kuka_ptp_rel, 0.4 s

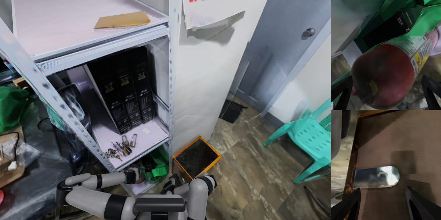R joints -30 24 -106 -92 -86 77 -93, 260 -128 260, 23 -52 -82, 91 42 -2, 58. L joints -85 72 -113 -141 14 53 4, 302 185 523, 58 2 -82, -82 2 -57, 89. Camera -88 -32 1579, 64 2 -76, 1 -100 -2

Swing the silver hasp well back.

R: PTP_REL {A1 -0.43, A2 -1.91, A3 -1.91, A4 2.64, A5 -2.09, A6 -0.46, A7 -0.83}
R: GRIP(49.1)
